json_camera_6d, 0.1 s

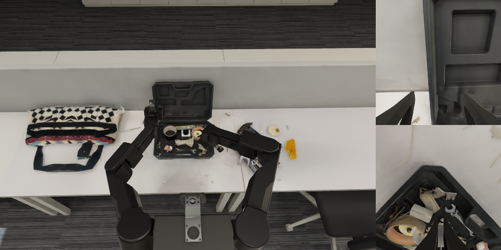R 105 124 1347, -4 54 84, -69 60 -41, 6. L -200 -111 1408, 1 -61 79, 100 1 0, 53. Camera 1306, 1 -55 -84
{"right": {"position": [0.105, 0.124, 1.347], "rotation": [0.727, 0.594, -0.343, -0.685, 0.600, -0.413], "gripper": 0.006}, "left": {"position": [-0.200, -0.111, 1.408], "rotation": [0.008, -0.792, -0.611, 1.000, 0.011, -0.001], "gripper": 0.053}}

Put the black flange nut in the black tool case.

{"right": {"position": [0.093, 0.130, 1.383], "rotation": [0.715, 0.593, -0.370, -0.699, 0.601, -0.387], "gripper": 0.001}, "left": {"position": [-0.207, -0.112, 1.434], "rotation": [-0.007, -0.775, -0.631, 1.000, -0.016, 0.009], "gripper": 0.056}}
